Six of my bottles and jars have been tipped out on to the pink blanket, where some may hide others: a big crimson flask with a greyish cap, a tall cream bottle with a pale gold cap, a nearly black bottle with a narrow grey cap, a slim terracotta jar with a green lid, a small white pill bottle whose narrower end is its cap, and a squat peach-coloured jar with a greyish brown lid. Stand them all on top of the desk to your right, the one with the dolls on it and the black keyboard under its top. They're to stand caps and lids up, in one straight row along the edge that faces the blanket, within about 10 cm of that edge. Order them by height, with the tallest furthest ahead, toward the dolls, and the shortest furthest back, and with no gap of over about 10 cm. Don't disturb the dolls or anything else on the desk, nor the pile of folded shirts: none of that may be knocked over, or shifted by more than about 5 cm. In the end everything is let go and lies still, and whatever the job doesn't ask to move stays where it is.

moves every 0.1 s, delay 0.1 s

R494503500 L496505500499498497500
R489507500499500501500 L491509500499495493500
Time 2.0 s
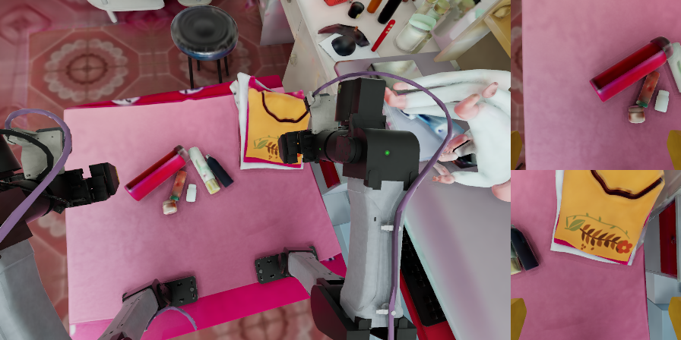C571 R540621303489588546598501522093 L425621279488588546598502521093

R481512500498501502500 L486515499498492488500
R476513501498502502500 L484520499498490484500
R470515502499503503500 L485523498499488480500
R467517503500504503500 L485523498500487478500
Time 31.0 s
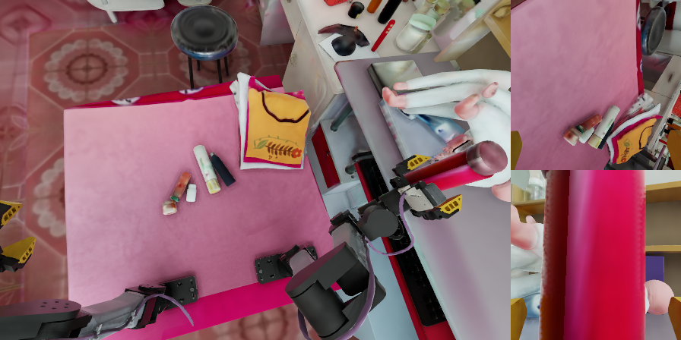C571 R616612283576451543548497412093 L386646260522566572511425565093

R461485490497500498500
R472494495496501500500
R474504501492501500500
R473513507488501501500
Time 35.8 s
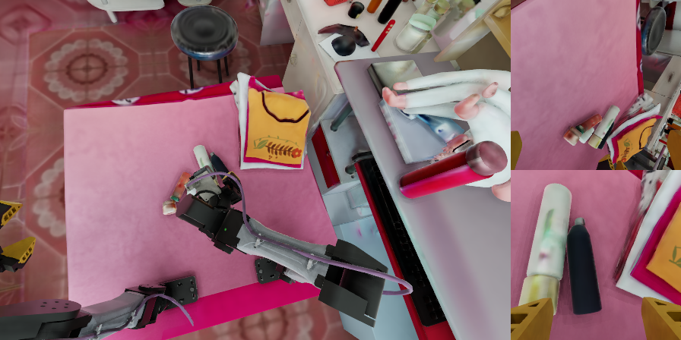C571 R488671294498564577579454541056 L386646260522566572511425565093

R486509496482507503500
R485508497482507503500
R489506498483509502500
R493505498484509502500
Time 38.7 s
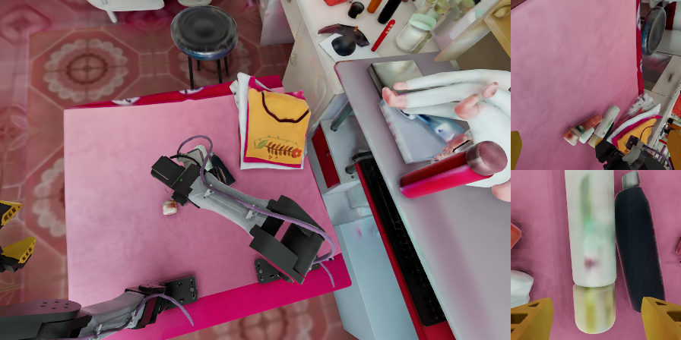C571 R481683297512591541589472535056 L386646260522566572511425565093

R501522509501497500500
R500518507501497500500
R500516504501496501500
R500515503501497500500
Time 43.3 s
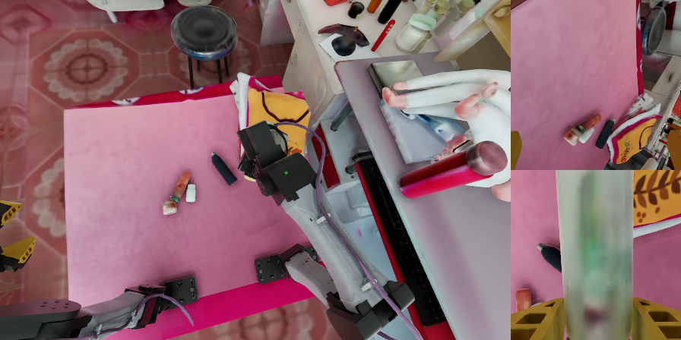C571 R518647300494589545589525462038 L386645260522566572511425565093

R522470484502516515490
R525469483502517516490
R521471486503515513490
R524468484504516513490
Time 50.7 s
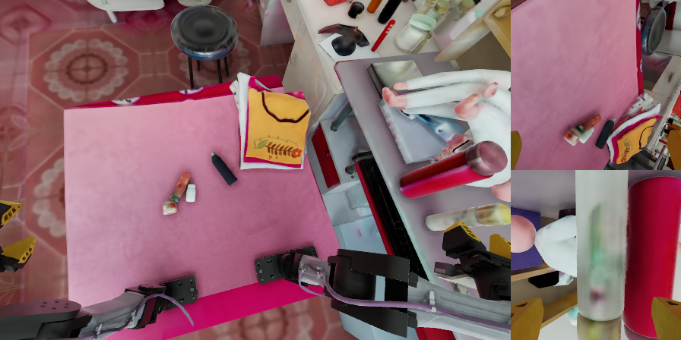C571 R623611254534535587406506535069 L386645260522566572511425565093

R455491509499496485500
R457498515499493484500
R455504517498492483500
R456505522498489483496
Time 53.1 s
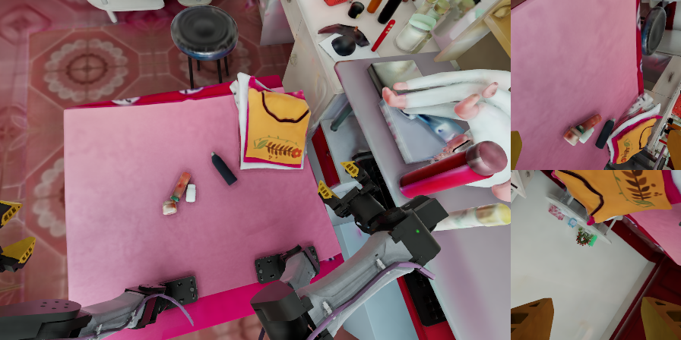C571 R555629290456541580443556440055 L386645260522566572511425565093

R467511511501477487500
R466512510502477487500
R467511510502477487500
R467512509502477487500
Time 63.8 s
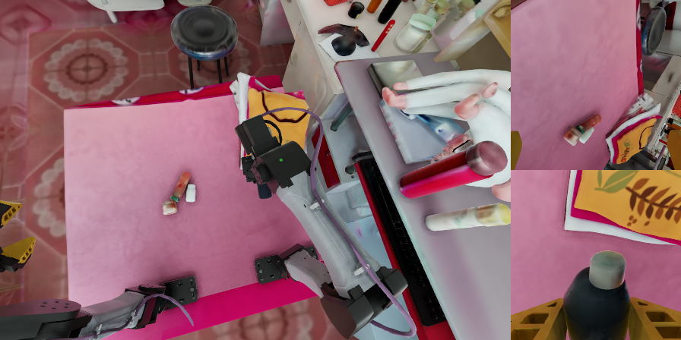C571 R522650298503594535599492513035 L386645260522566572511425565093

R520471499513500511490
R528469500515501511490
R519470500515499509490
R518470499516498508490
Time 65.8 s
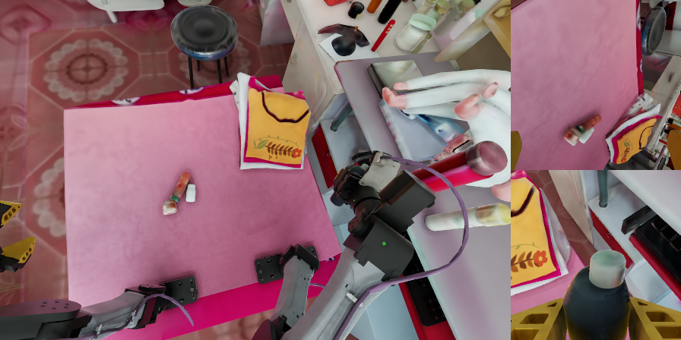C571 R576631286526567570592506461035 L386645260522566572511425565093

R511454492524499486490
R511451491524499484490
R508454493522499484490
R507453491521499481490
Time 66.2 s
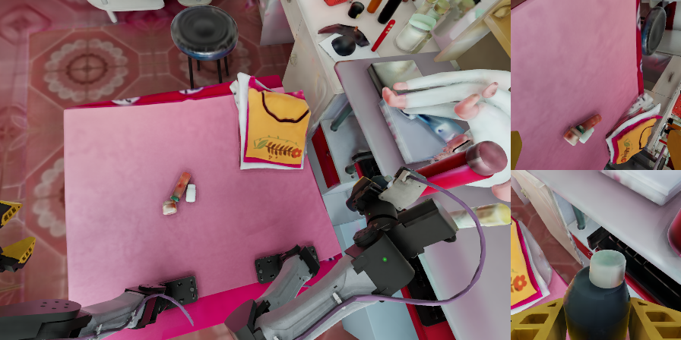C571 R586626279540555573585508448035 L386645260522566572511425565093

R507451489521499479490
R506453489519499480490
R505451487517499478490
R503450486516498476490
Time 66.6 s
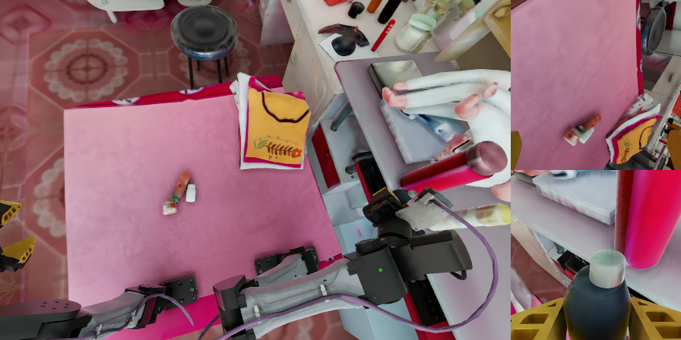C571 R593621273552543574579509439035 L386645260522566572511425565093

R501453487514498476490
R501453485511498475490
R500453485509497475490
R502453481508499475490
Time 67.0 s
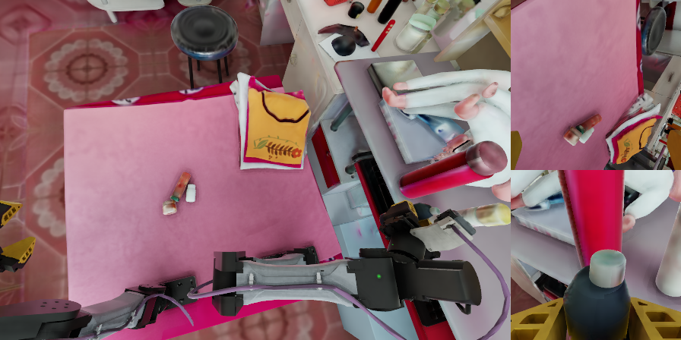C571 R601616262566529569570509430035 L386645260522566572511425565093

R505456481506499476490
R506459485503497478490
R509461485502497480490
R504466493501495484490
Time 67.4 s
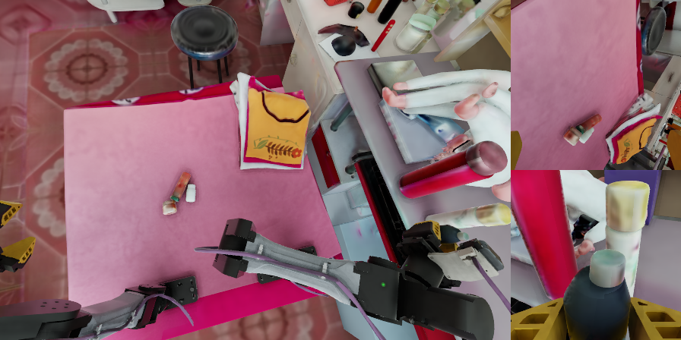C571 R608610251576517562563505422035 L386645260522566572511425565093

R508470496500495486490
R513473499499495487490
R521474495498497488490
R514473497498497488490
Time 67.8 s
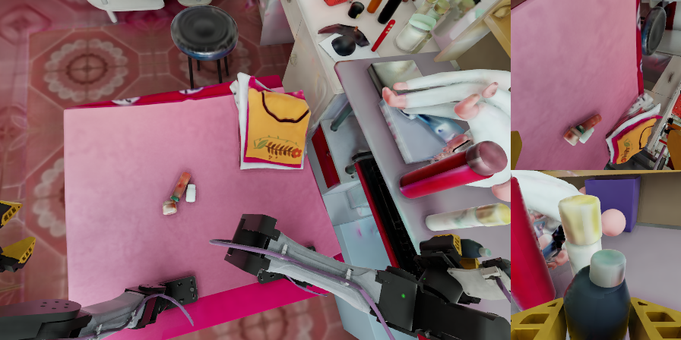C571 R617611246578515561561507421035 L386645260522566572511425565093

R516476499497498488490
R518477501496499487490
R522479502496500486490
R515478504496500487490
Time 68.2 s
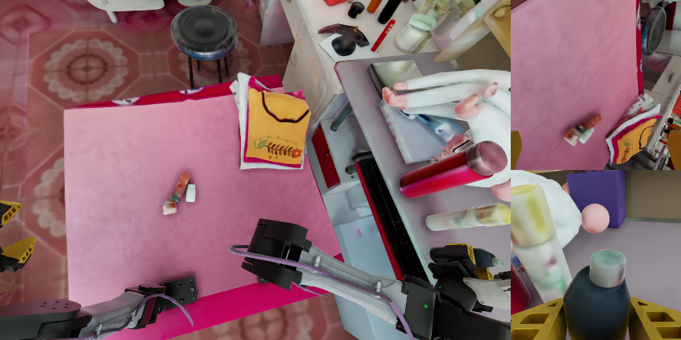C571 R627615242579517559558511420035 L386645260522566572511425565093

R508482507496499487490
R503485509496498487490
R503491509497497489490
R501488509497497489490
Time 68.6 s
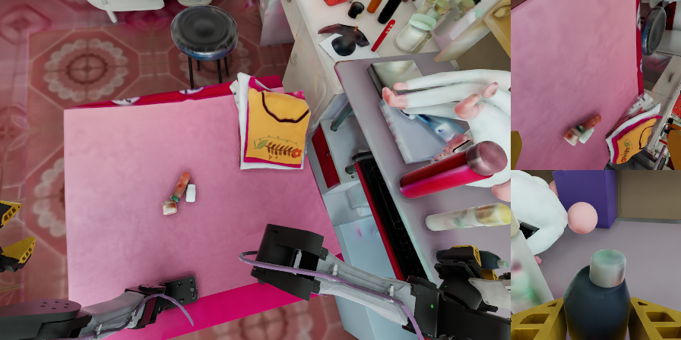C571 R631619241580516558557509418035 L386645260522566572511425565093

R498486509497497489490
R496490510498497491490
R495493510498497492490
R495495510499497494490
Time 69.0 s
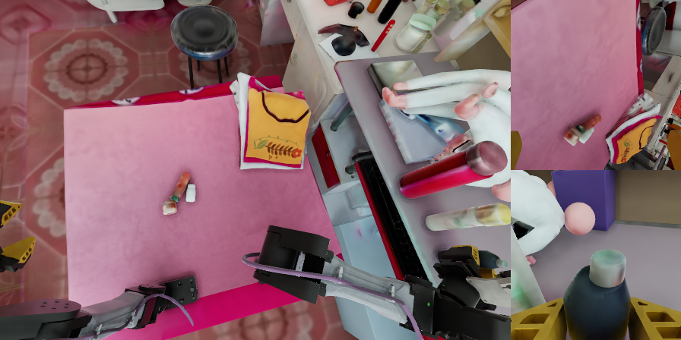C571 R632619242581513557557504418035 L386645260522566572511425565093

R494495510499497496490
R494498510499497497490
R493501510500497498490
R493503509500497498490
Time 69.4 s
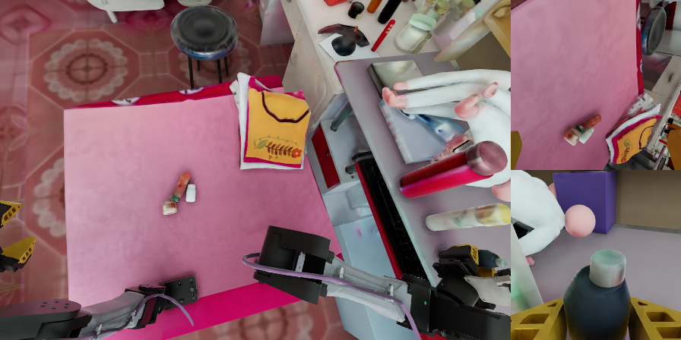C571 R632619242581510558558501418035 L386645260522566572511425565093

R493503509
R493503509
R493503509500497502490
R493503509500497502490
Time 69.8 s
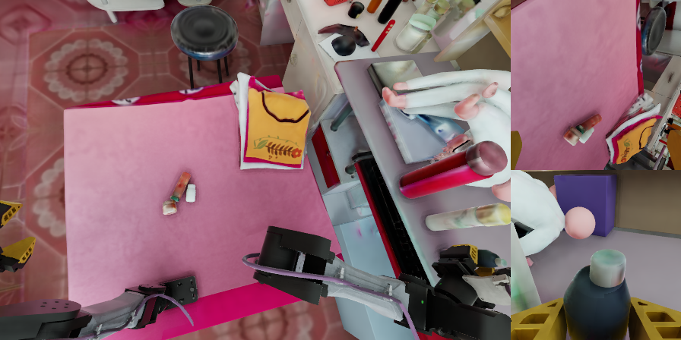C571 R633619242581509558558500418035 L386645260522566572511425565093

R493503509501497502490
R493503509501497502490
R493503509501497502490
R493503507500497502490
R494503507501497502490
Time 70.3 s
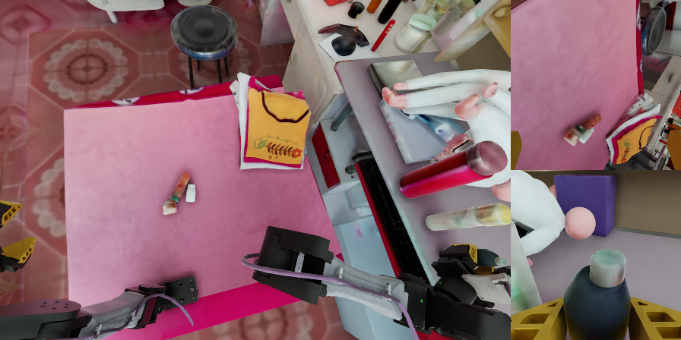C571 R632619242581509557558500418035 L386645260522566572511425565093

R494503507501497502490
R494502506
R496502504
R497502503
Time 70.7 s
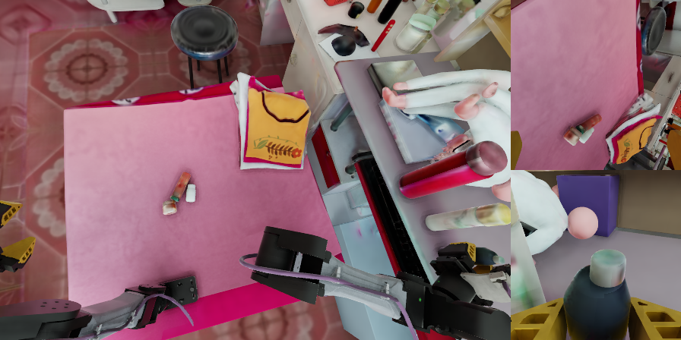C571 R632619243581509558558500419035 L386645260522566572511425565093

R497502503
R497502503
R497502503
R498502503
R498502502
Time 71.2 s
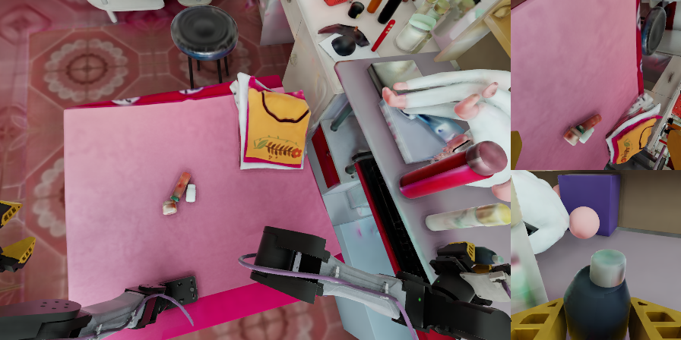C571 R631619243581509558559500419035 L386645260522566572511425565093

R499502502
R499502501
hold
hold
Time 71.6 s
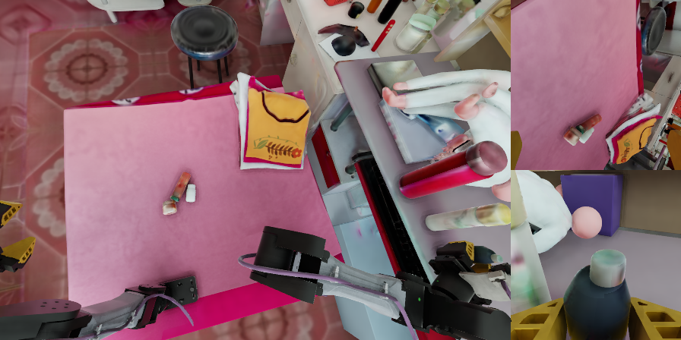C571 R631619244580509559559500420035 L386645260522566572511425565093

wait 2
R501502500500501501533
R501502500500501501533
R501501500500501500529
R503486496498501494500
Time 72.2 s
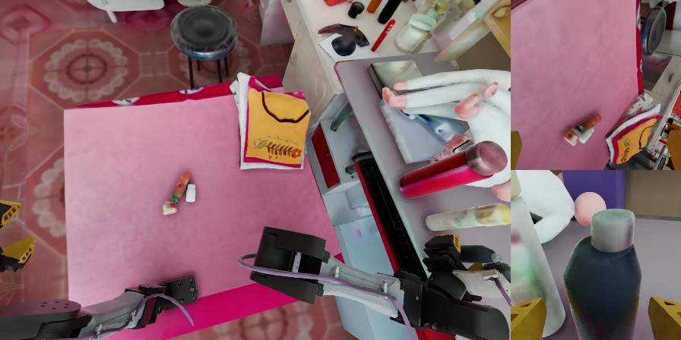C571 R630625245578515561560509420066 L386645260522566572511425565093

R504479496497502491500
R504479496497502491500
R504479496497501491500
R499477492497502491500
R493477489497501492500
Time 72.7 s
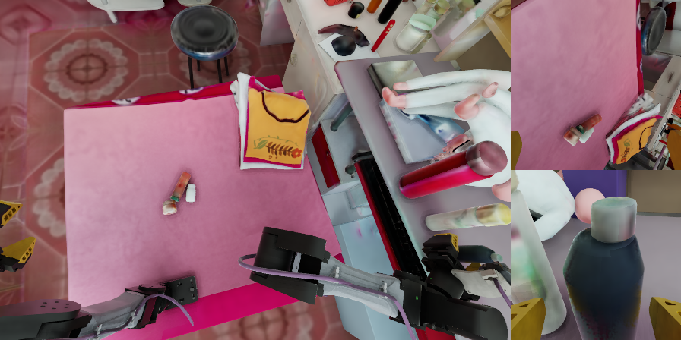C571 R630623245579513560560506420066 L386645260522566572511425565093

R483481487498500494500
R474482488498499495500
R463486500497495494500
R456492512495491493500
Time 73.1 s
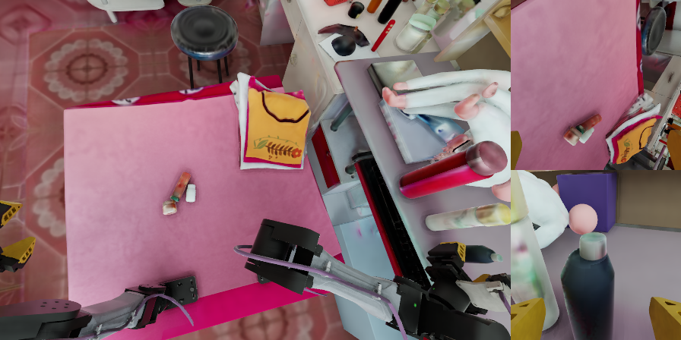C571 R624615240581508558558499419066 L386645260522566572511425565093

R463498516496491494500
R465511523496489496500
R467522526496488498500
R465525530495488497500
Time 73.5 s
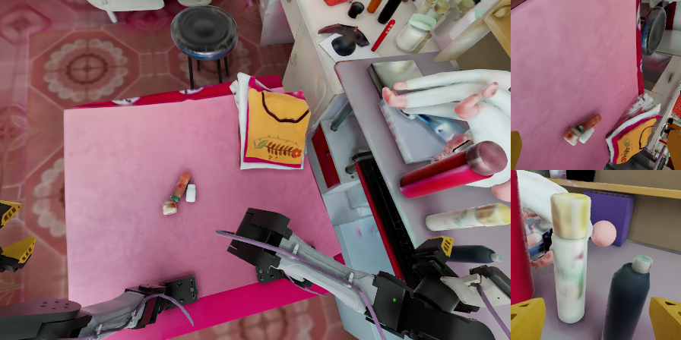C571 R614613245577504564564489424066 L386645260522566572511425565093

R473521524496490498500
R475521527495489497494
R476523530494488497494
R474528533494487497500
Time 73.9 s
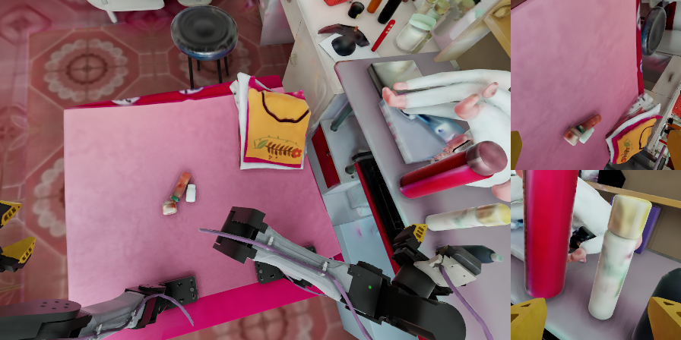C571 R605615253570502572570478432061 L386645260522566572511425565093

R473529534493486496492
R474528534492486495492
R478527530493488496495
R480529529493488497492
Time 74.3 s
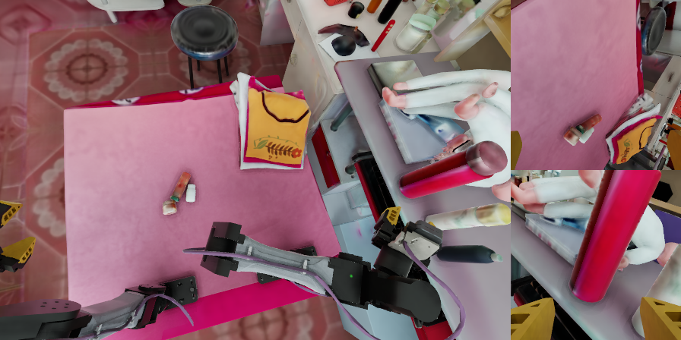C571 R595618266554502584579465450054 L386645260522566572511425565093

R481531528492490497492
R483529525492491497500
R482529524491492496500
R482530524491492495500
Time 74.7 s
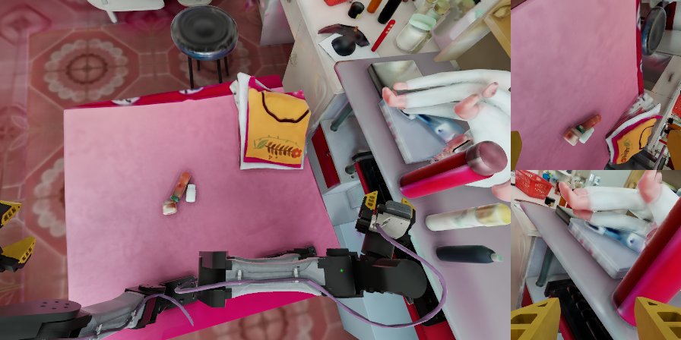C571 R586622276539503592583456466046 L386645260522566572511425565093

R483530522491493496500
R482531521491493496500
R481531521490493495500
R482530519490493496500
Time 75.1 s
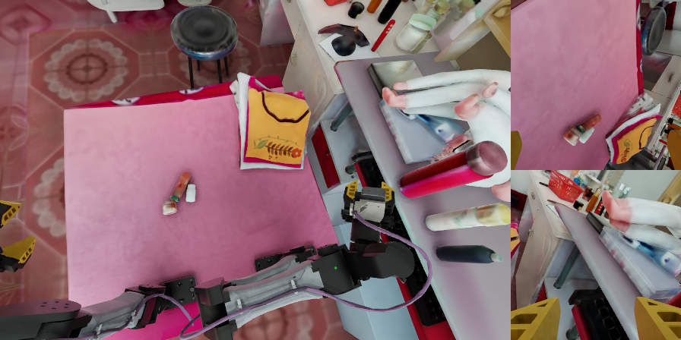C571 R577626285523506597584448483046 L386645260522566572511425565093

R481531518489493495500
R479532517489493494500
R480532515489493495500
R478533514488492494500
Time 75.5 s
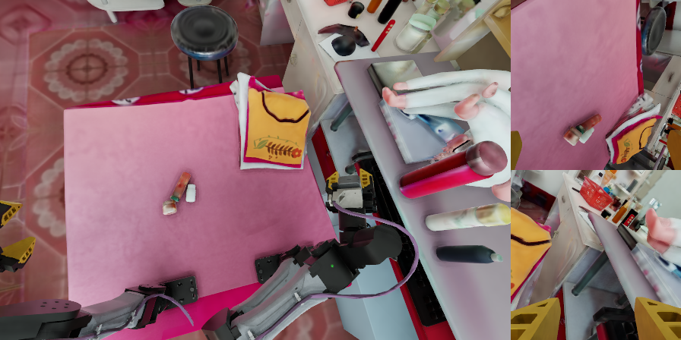C571 R566630292507511599581441501046 L386645260522566572511425565093

R477533513488492493500
R479532512488493493500
R477534512488492493500
R476535511487492492500
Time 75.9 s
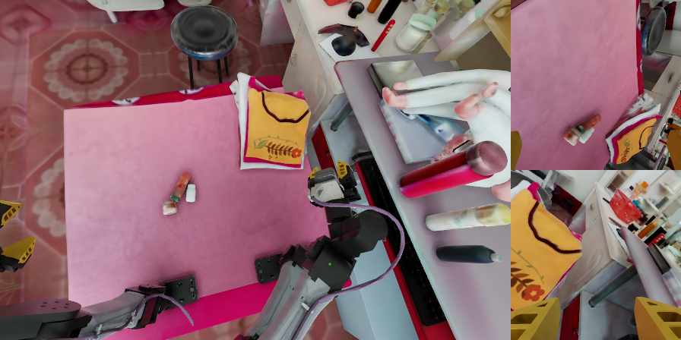C571 R556634296494517598574435516046 L386645260522566572511425565093

R477534509488493492500
R475535507488492491500
R475534506488492490500
R477534505488493490500
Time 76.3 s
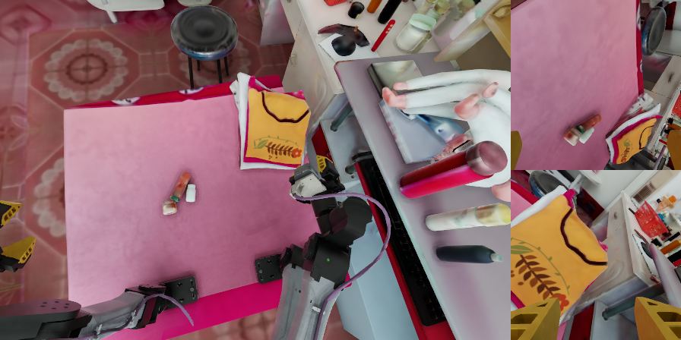C571 R543639300478526594564431534046 L386645260522566572511425565093

R475534503488492490500
R473533502489492488500
R475530501490492489500
R473530499490492488500
